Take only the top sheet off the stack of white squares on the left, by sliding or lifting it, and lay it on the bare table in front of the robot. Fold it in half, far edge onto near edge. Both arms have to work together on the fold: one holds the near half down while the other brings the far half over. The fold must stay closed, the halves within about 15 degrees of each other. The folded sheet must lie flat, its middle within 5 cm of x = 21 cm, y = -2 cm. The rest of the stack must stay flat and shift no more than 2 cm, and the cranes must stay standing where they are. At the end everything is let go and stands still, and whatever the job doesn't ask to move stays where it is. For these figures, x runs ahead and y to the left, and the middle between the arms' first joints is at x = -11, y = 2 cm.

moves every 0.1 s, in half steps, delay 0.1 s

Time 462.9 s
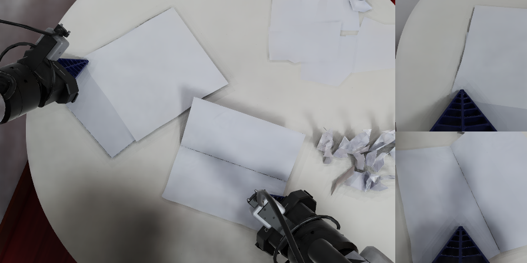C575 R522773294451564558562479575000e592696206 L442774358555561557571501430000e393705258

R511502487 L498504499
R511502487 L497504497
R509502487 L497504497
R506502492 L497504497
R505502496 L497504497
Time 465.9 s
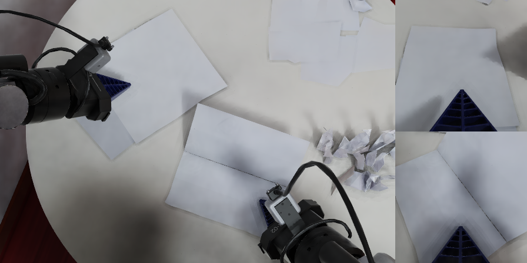C575 R524773291451565558576500565000e593695202 L465765342569563535553489416000e393703260

L557496474496512493500
L569498466496516493500
L541498482496508495500
L541498484496508495500
L553502475496512495500
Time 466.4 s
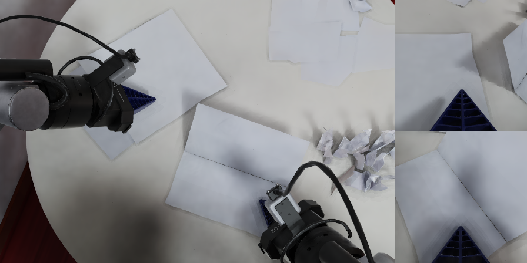C575 R524773291451565558576500565000e593695202 L476766336574562526544484412000e397705262

L559500473496512493500
L557510490497506497500
L563520501
L545510506
L537500504
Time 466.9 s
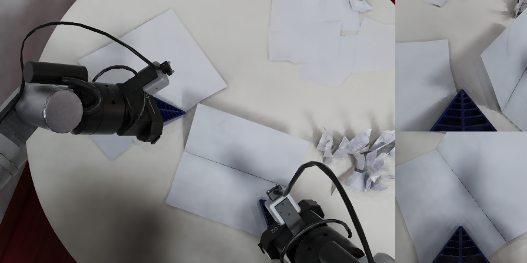C575 R524773291451565558576500565000e593695202 L491771330577562518537480409000e405708265

L545494504
L550480494
L543468490
L530456481
L520448474e481502485
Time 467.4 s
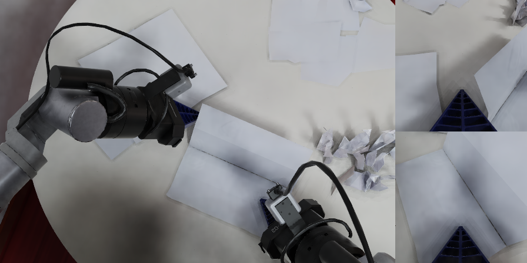C575 R524773291451565558576500564000e593695202 L500769329576562519538480410000e409709265

R498504499 L503452468503504497500e474500482
R497504497 L500450465503506495500
R497504497 L497458459501508498500
R497502497 L489466460502506499500
R497502497 L488474456502506499500
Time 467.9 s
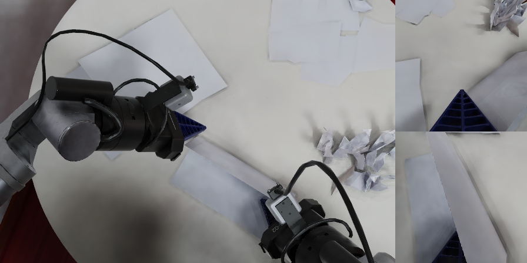C575 R524773291451565558577500564000e593695202 L499760320577562516535482408000e402708261

L490480449500508500500
L488492451500506500500
L487500454500506500500
R499494498 L490506457500506500500
R499488498 L494508462
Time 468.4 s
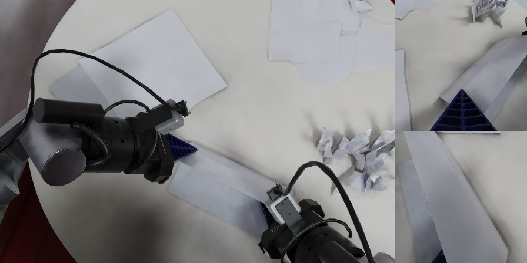C575 R524773291451565558576500564000e593695202 L496758310576563513531483406000e396708256

R522480483 L499508473500504500500
R542472472 L500510479
R551468467 L501510481501504498500
R525474485 L503504487
R518462489 L506506490499502498500
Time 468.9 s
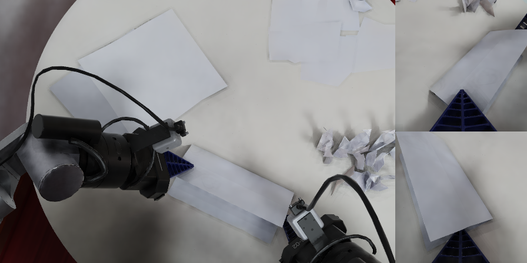C575 R532770284452566557577501564000e598686198 L494762303576564511527484405000e394708252

R523440485 L507512490
R529438484 L509514487499504498500
R511462495 L505520488500504500500
R495482504 L506524492500504500500e511510495
R491488507 L507528496
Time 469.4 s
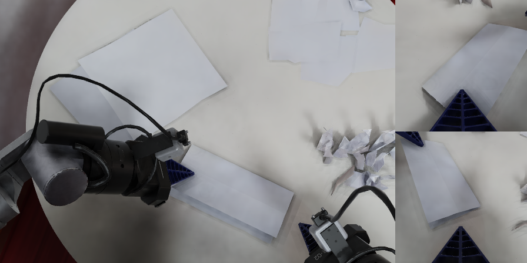C575 R539762279452567557577501564000e603673195 L494766301575565509525485404000e395709251

R492488508 L502526501499502498500
R493488510 L502516501
R493488510 L505510503
R494490508 L507508504
R497494503 L505508503
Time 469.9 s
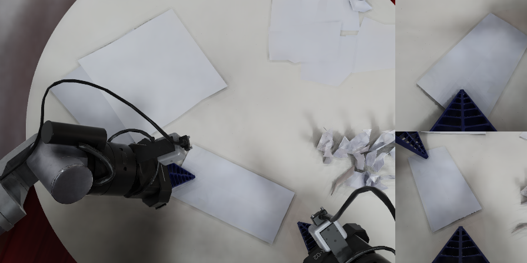C575 R539761279451566557577501564000e603673195 L495773301575565508522485404000e397711251

R499498502 L500500500
L498496499
L498490499
L499486498
L502484499
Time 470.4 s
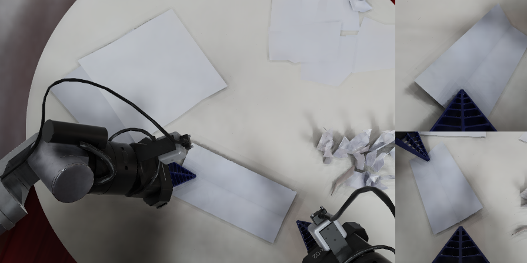C575 R538760280451565558576501564000e603673195 L495773301576565508523485404000e398711251

L502486501
L503492503
L502492501
L502492501
L502492501
